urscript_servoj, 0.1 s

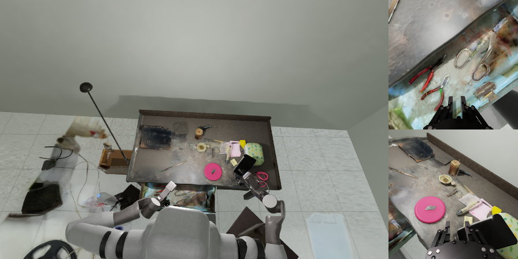R joints -35 35 27 -117 10 12 46, 376 -298 157, 71 50 -51, 66 -73 21, 31. L joints -9 55 66 -129 -74 48 48, 222 130 -2, 27 -21 -94, -61 -80 0, 16. Camera 56 -24 1249, 48 0 -88, 5 -100 2
servoj([-0.6183, 0.6142, 0.4720, -2.0432, 0.1785, 0.2175, 0.8071]) # right
rq_move(144) # right
servoj([-0.1615, 0.9674, 1.1474, -2.2440, -1.2864, 0.8370, 0.8335]) # left
rq_move(199) # left

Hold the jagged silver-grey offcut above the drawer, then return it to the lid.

servoj([-0.4652, 0.8479, 0.3116, -1.9868, 0.1112, 0.2577, 0.9113]) # right
servoj([-0.3071, 0.9503, 1.0759, -2.2382, -1.4083, 1.0395, 0.7849]) # left
rq_move(195) # left
